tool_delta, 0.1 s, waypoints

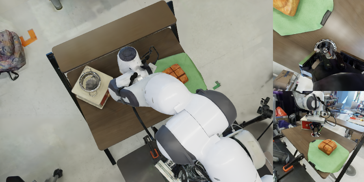R -26 1178 390, 3 100 -1, -43 0 -90, 37. Camera 1197, 0 96 28, 100 0 0

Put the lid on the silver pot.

R497500501500495500499
